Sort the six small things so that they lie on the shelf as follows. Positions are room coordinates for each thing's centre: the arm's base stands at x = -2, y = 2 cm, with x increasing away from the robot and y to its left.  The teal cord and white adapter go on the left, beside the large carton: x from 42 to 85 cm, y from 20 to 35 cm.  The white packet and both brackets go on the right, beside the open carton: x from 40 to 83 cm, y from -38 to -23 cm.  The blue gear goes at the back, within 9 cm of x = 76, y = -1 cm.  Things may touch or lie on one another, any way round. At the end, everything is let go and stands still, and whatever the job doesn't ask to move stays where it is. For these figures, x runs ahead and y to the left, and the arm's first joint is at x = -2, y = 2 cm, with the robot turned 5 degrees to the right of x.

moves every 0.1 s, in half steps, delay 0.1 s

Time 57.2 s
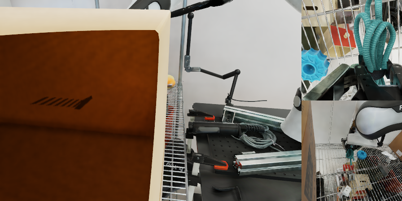C527 R442599358498600501470501405034e550486384

R482528422498516496490
R479542435497516497490
R482536455497512497490
R486540473497508497490
R490536487497506497490
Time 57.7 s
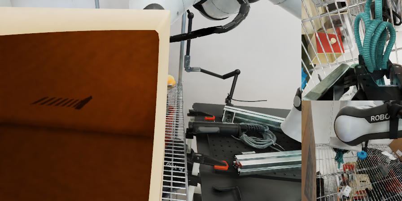C527 R439606345498600502462501407034e548495376

R494532492498504496490
R495518494498504496490
R498512495
R499508494
R502506495
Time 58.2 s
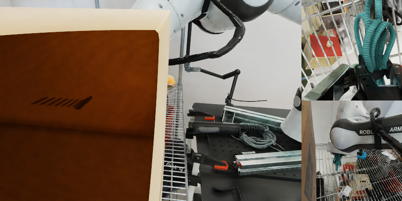C527 R438614344499600502461501408034e547503374

R503506497
R503500497
R505498498
R508498499
R513502499
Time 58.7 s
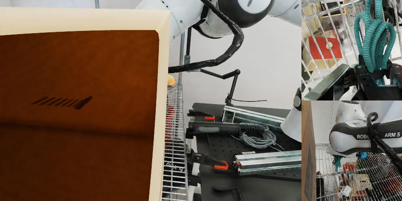C527 R438617344499600502460501408034e546506373

R513502499
R513502499
R513502499
R513502499
R513502499
R513500499
R513500499
R512500497
R510500498
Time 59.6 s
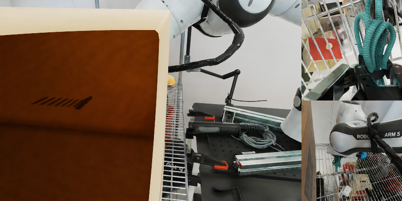C527 R439617344499600501459500409034e546505373

R510500498
R506500499
R504500500
hold
hold
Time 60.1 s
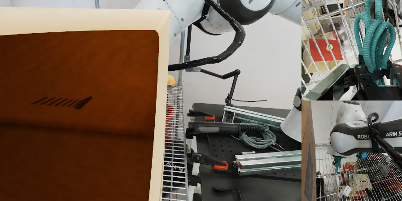C527 R440617343499600501460501408034e547504373

R502500499499500498534
R502500499499500498534
R502500499499500498534
R495496502500500500526
R486488504499500503517
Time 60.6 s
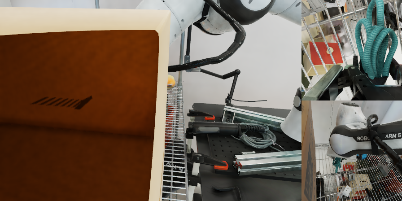C527 R442619343501600501460501408055e547504373

R486486504499500503509
R486488504
R488490503
R494494501
hold
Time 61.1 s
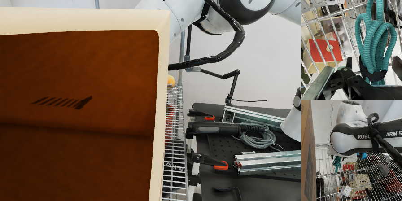C527 R440618344500600501460501408068e547504373

hold
hold
hold
R504478498
R507454501
R521422508
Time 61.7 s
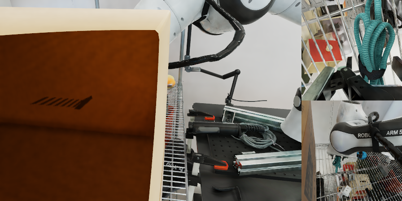C527 R440616343500600500460500408068e547503374

R537398514502498499500
R557406520502490499505
R571424527503484497505
R590452534503480497500
R601476538502478499500
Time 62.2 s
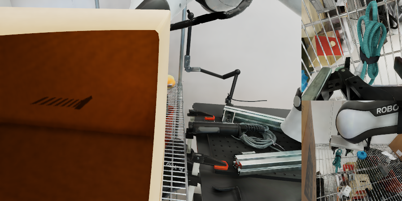C527 R443602345500600499464499407073e549489377

R605490538503478501500
R605498538502478504500
R600498536502478505500
R589494532503480507500
R579492528503482507500
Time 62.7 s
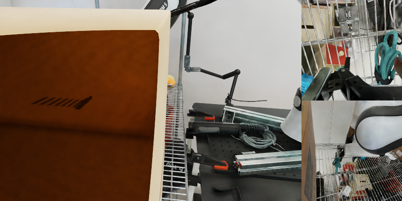C527 R459601350503600499477500403073e555476384

R557490520501488508500
R547490516501490506500
R538492516501490506500
R533494514501492506500
R528494514501492508500
